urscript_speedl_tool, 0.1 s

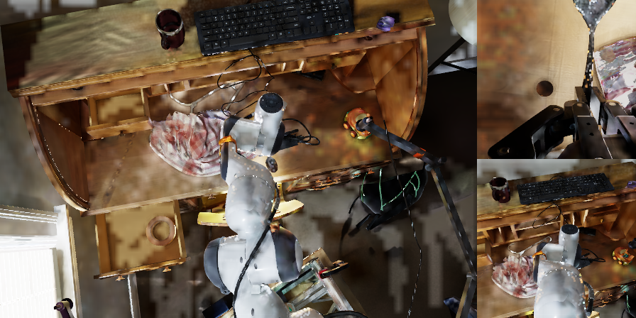R 94 1311 378, 1 100 -1, -96 0 -29, 12. Camera 1385, 0 98 22, 100 0 0

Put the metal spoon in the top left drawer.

speedl(in_tool([0.000, 0.000, 0.000, 0.00, 0.00, 0.00]), a=5)
rq_move(255)
